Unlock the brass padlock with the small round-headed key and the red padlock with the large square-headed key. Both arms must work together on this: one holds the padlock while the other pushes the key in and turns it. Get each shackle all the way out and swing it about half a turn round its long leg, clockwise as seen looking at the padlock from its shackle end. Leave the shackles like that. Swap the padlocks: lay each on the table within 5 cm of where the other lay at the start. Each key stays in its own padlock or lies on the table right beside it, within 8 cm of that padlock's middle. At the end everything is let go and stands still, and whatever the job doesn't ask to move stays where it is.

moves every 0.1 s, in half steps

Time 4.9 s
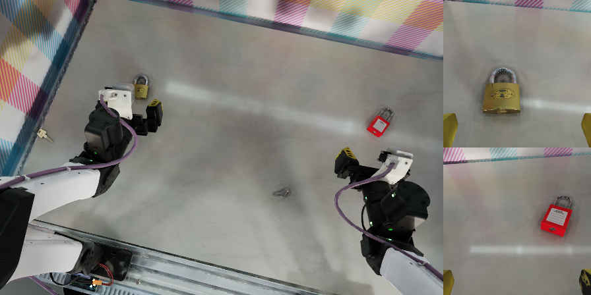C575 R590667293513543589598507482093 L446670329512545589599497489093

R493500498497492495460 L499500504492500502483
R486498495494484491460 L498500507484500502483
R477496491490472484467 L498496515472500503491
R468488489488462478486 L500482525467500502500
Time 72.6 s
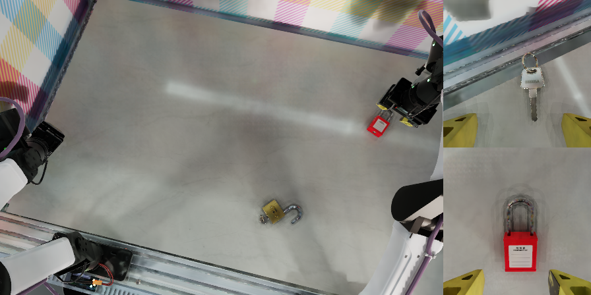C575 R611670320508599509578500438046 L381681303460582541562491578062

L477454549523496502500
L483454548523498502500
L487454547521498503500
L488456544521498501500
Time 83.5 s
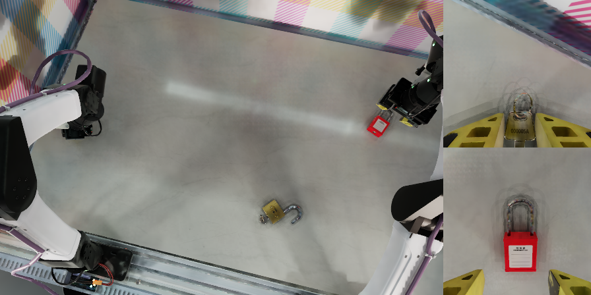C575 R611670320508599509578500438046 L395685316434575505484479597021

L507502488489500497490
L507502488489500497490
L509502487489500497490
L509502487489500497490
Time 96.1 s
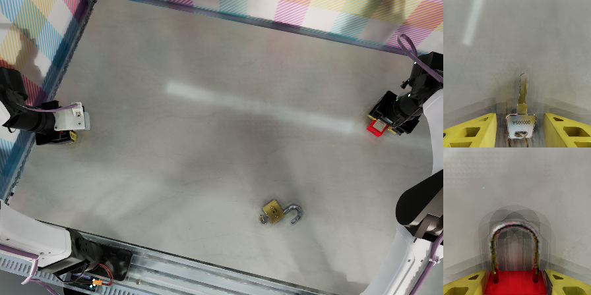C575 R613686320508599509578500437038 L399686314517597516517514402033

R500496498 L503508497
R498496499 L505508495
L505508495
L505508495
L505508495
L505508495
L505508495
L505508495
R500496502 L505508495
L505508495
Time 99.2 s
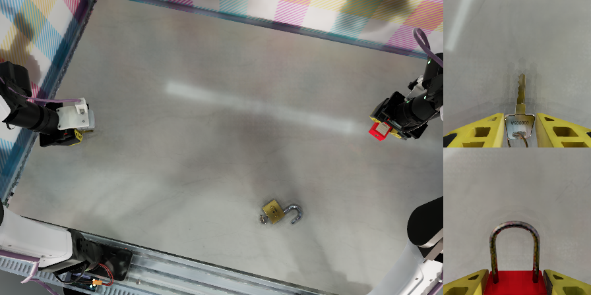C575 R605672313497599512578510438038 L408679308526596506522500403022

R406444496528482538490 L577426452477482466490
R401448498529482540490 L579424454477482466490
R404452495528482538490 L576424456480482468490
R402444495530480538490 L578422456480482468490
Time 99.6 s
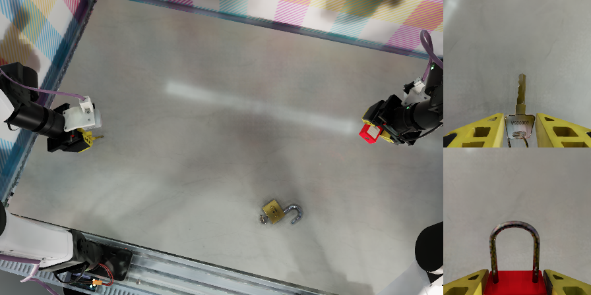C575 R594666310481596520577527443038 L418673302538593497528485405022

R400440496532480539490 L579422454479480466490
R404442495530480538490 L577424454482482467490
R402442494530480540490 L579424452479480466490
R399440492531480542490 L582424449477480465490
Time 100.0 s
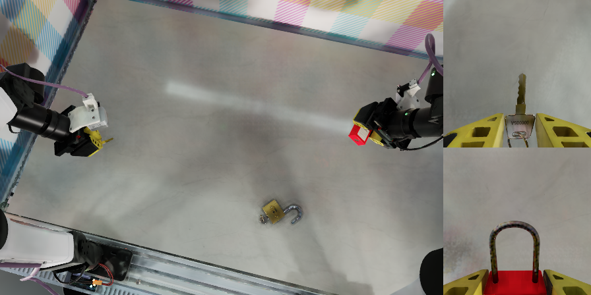C575 R583660307467590527575543450038 L428667298548587493533474409022

R403444491530480540490 L579430445475482465490
R401438490530480540490 L582430440472482464490
R398434488533480541490 L585430436470480462490
R404436489531482542490 L580432439472480464490
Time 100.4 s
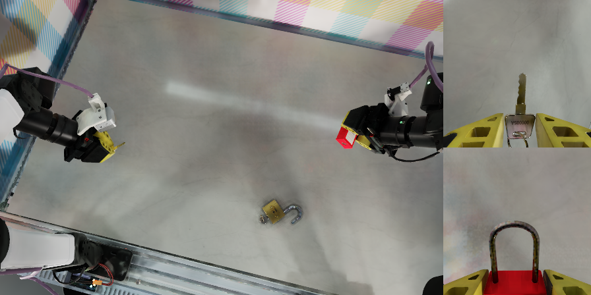C575 R572653303453582532571557459038 L438661292560579487535460415022

R402434487531482544490 L580430441472480464490
R402432487530482544490 L581428443472478462490
R405436484529482542490 L577430446472480464490
R403432483530482544490 L579428445470480462490
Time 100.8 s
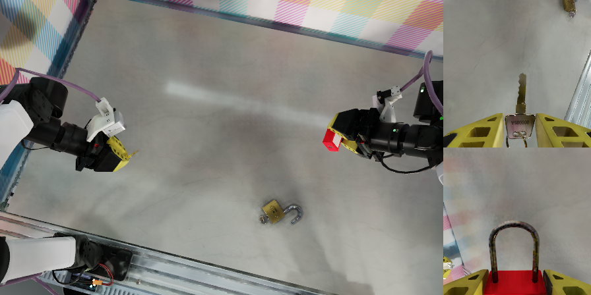C575 R561647300440571536564570468038 L448656285570569484534447422022

R403428481530482546490 L579426445470478462490
R407430482530482544490 L573428447470480464490
R407426482532482546490 L574426449472478464490
R404424478532480546490 L575426453472478462490
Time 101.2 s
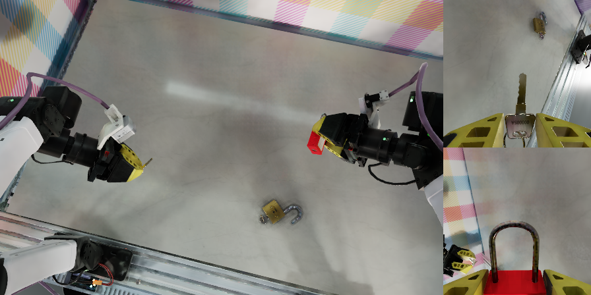C575 R549641297429558539553582477038 L459649278579558481532434433022

R410426479531480544490 L570430458474478463490
R410422477532480546490 L572430466476478463490
R409418475534478545490 L573428470476476461490
R415422474531478544490 L569432472478478462490
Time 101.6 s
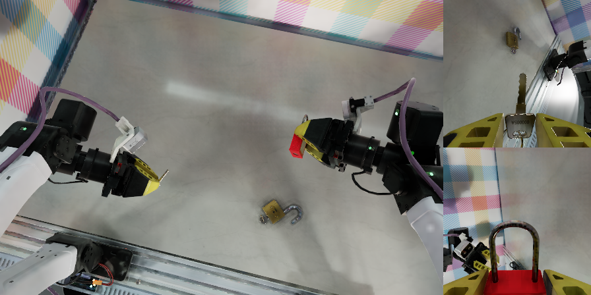C575 R537634294419542541539591485038 L469644270587546482529422445022

R415416474533478543490 L568428477480478460490
R414414470535478543490 L571424480477480458490
R420416468535478541490 L568424483480482460490
R419410464537476540490 L571414487481482457490
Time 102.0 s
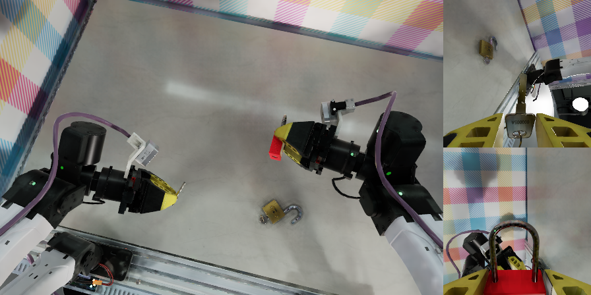C575 R526628291412524540524597494038 L479640262594532485524412459022

R421406462539476540490 L573408488481480457490
R428412460538478536490 L566410492486482460490
R438418460537480532490 L565404496488476460490
R450428463534484529490 L567400496489472457490
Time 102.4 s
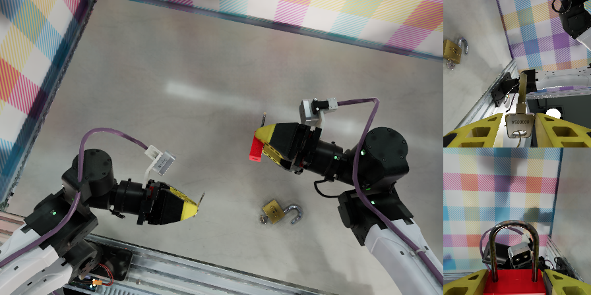C575 R515619288407506535508600504038 L490636256597519486515405474022

R461444466531486523490 L560404493494472458490
R475464473523490517490 L559398498493470456490
R487482483517494510490 L557396506493466454490
R493496489514496505490 L551404508491468457490
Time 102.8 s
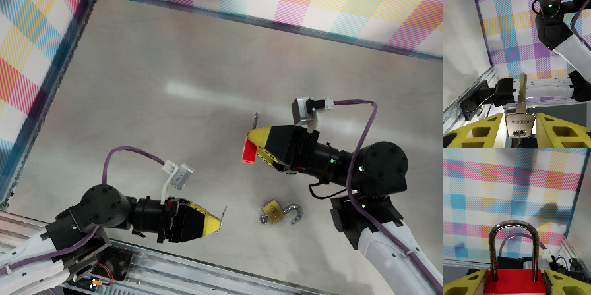C575 R511612286405496532500599512038 L501629250599508490506402483022

R493504489511496501490 L538412530495470462490
R494508491509496502490 L525420550498472466490
R494508491509496502490 L517416551504478466490
R496506491509496502490 L512412538508484467490
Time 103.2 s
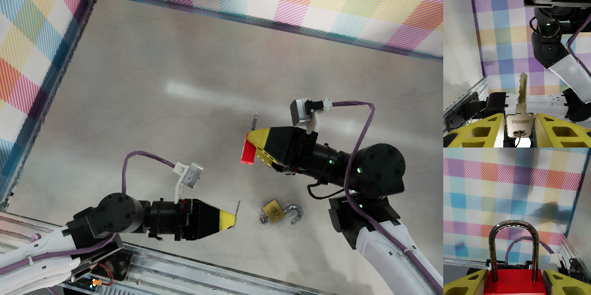C575 R511614286405496531500599512038 L507630253600505499504400491022

R496498493509496502490 L507408535513488468490
R498492492509498502490 L503404536515490469490
R499492494506498500490 L501408537516492471490
R499498496 L500412533516494473490
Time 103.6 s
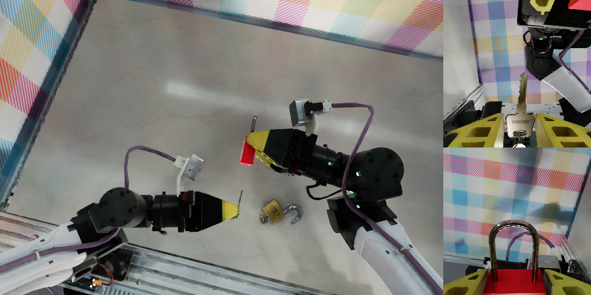C575 R511613285405494531499599516038 L508628257600502503502400492022

L501416529517496475490
L502418524517498475490
L500418518517500475490
L499420511517500475490
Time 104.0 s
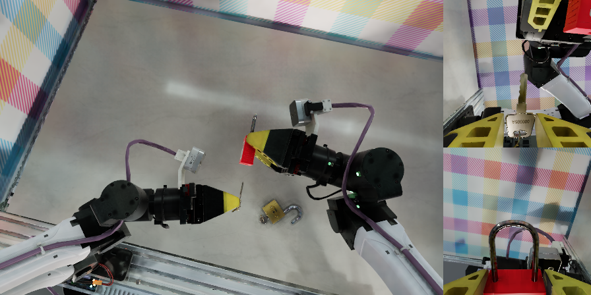C575 R511613285405494531499599516038 L508627260600502504502400493021

L498420507517500475490
L497422505517500475490
L498422507517500477490
L498424507517500477490
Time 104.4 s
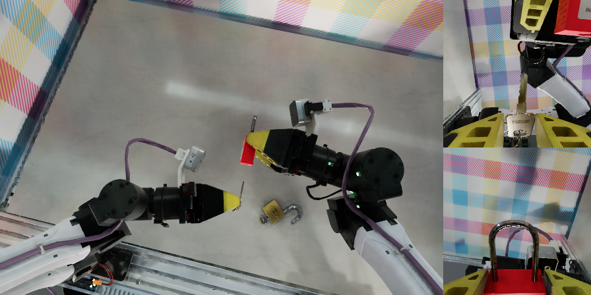C575 R511613285405494531499599516038 L509625260600499504499400492021

L497432505516500480490
L496452501513500484490
L495474497508500492490
L496484499505500495490
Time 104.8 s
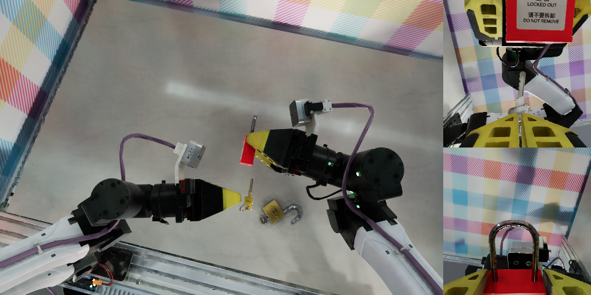C575 R511613285405494531499599516038 L509619261600492503493401487000

L496492499
hold
hold
L500500500
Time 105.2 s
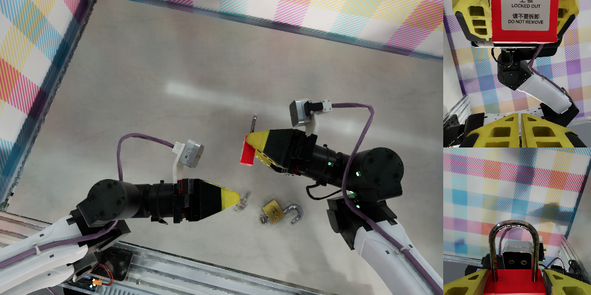C575 R511613285405494531499599516038 L508617261599490503491401486000

hold
hold
hold
L500506502
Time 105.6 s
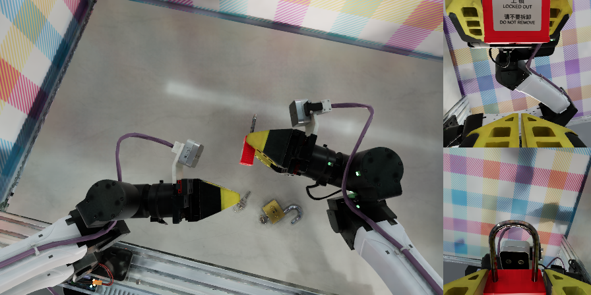C575 R511613285405494531499599516038 L508616261599489503490402485000

L500506502
R509498510 L502518501500502510534
R517498518 L504530501503502520534
R529498532 L509548502506504533521
R539496550 L508564500509506543500
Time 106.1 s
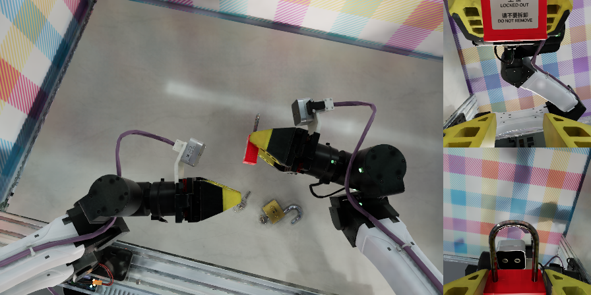C575 R513615287405495530500599515038 L509617261600496502497402482034

R549492564 L509580502509508551500
R554486567 L508594500508508558500
R556484567505498503490 L508602498507510562500
R557482564507496502490 L508610498508510566500
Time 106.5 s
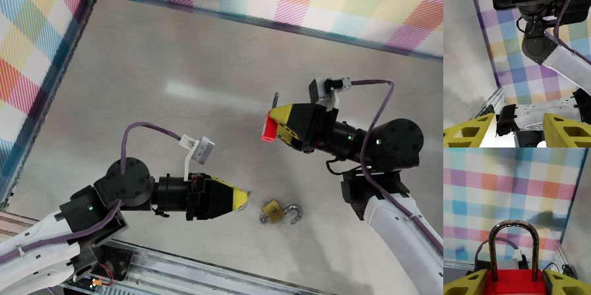C575 R521615296405496532500599514038 L510622262599514500514404474034

R551484557507496502490 L505618497507510568500
R548484552505496503490 L501620496507508568500
R537488542 L499618494507506568500
R532488537 L498616492509506568500
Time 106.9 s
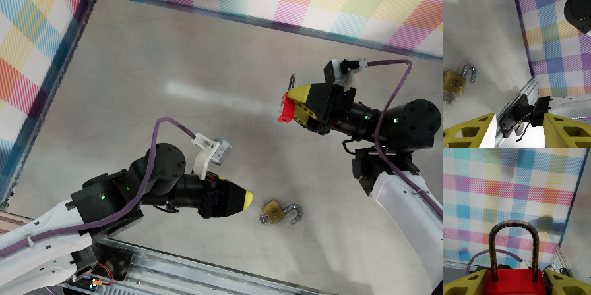C575 R529614306405494531499599515038 L513634263590544497541415467034

R520490524 L495614495511506567500
R512492516 L493612496511506567500
R507492511 L489610497511506567500
R507494513 L487606497511506569500
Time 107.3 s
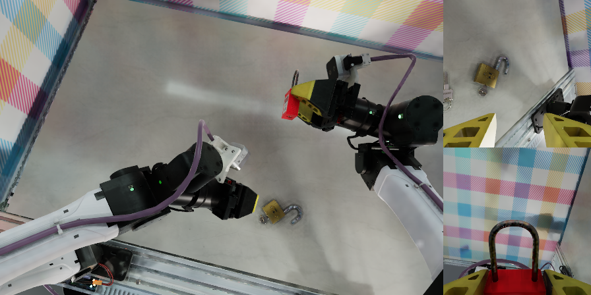C575 R530614306404494529499599515038 L515645263575566498560431460034

R507494513 L483606498513506569500
R508494515 L481606497513506569500
R507496513 L476606496513506569500
R504498507 L474604496512506571500
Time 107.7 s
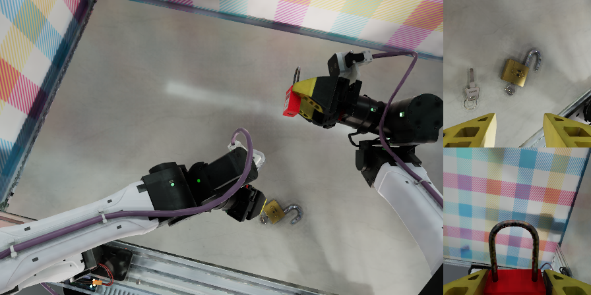C575 R531613308405494529498599516038 L518655264555583500573451453034

R503498503 L472600497513504571500
L470596497512504567500
L464580495510504557500
L460572496509502551500
